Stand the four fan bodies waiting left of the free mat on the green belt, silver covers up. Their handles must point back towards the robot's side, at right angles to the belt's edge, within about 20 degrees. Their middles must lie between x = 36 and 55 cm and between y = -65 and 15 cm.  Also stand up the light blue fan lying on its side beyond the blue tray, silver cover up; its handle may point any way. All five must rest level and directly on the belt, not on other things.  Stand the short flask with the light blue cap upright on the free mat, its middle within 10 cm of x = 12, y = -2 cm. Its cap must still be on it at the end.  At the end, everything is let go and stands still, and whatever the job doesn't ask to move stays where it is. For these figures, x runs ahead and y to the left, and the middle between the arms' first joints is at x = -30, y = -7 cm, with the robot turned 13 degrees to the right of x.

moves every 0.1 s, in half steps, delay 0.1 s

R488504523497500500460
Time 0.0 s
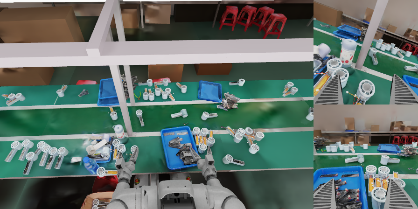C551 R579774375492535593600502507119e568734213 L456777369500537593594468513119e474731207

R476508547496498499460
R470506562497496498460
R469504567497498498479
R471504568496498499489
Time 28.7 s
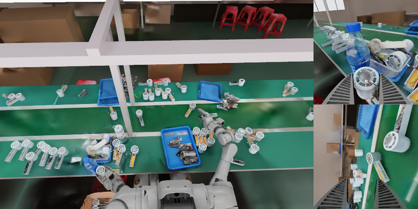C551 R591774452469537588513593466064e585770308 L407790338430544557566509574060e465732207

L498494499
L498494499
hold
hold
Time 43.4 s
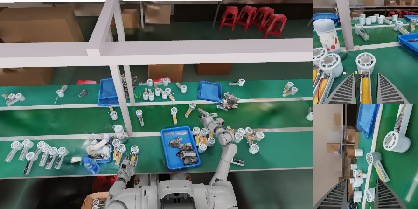C551 R590774452469537588513593466064e585770308 L460800366516553583598498482051e446736211

L499522512
L499522512
L500512507
L498510506
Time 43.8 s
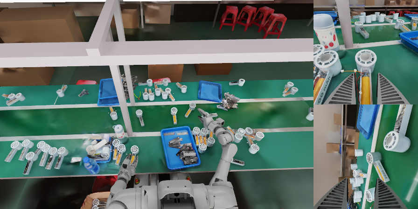C551 R590774452469537588513593466064e585770308 L460804368516553583598498482051e446738213

L498512506
L498512506
L498510506
L498510506
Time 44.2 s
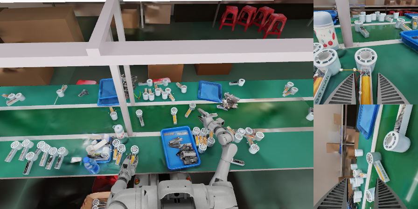C551 R590774452469537588513593466064e585770308 L460806368516553583598498482051e445739214

L498510506
L499508504
L499504502
hold
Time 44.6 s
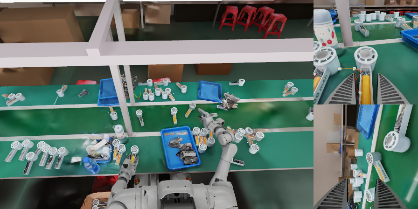C551 R590774452469537588513593466064e585770308 L460807369516553583598498482051e445740215

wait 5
L500500503500500500492
L500500503500500500492
L500500500500500500484
L500502497500500500484
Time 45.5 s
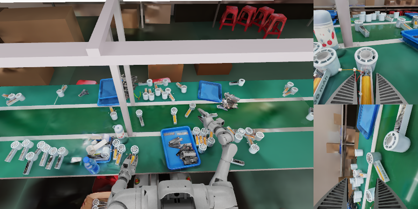C551 R590774452469537588513593466064e585770308 L460807370516553583598499482040e445741215

L500502500500500500484
L500502500500500500492
L500502500500500500492
L505480496500500500492
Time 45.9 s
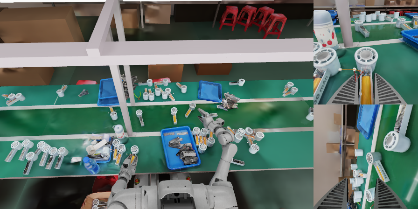C551 R590774452469537588513593466064e585770308 L460807370516553584598499482036e445740215

L507458493
L511442495
L511440495
L507462497
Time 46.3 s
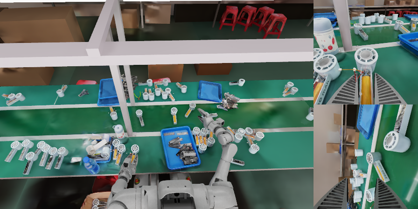C551 R590774452469537588513593466064e585770308 L462800368515553583598499482036e445739214

L503486500
L500496500
L500494500
L502494501
L502494501
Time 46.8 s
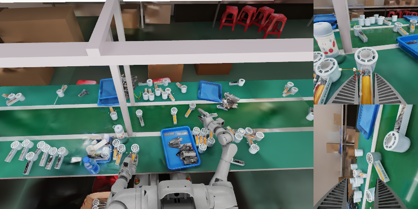C551 R590774452469537588513593466064e585770308 L462797368515553583598499482036e446738213

L502496501
hold
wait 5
L515498523
L531494547500498500490
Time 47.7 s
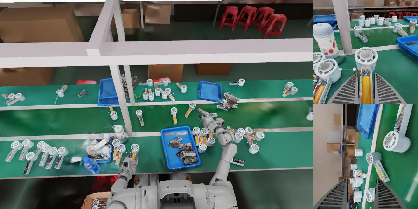C551 R590774452469537588513593466064e585770308 L463797369516553583598499482036e446740215

L534488562
L532486565500496503490
L531486567
L531484569503496502490
